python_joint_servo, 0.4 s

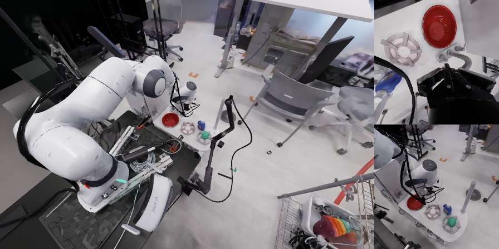R joints 8 76 0 -76 44 156 -12, 686 122 136, 13 30 -94, 32 89 33, 0. Camera 73 -372 1035, 45 33 -83, 60 -80 1
arm.servo_j([0.144, 1.325, 0.003, -1.321, 0.761, 2.719, -0.201])
arm.gripper.move(0.000)

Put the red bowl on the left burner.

arm.servo_j([0.117, 1.259, 0.052, -1.452, 0.800, 2.810, -0.295])
arm.gripper.move(0.034)
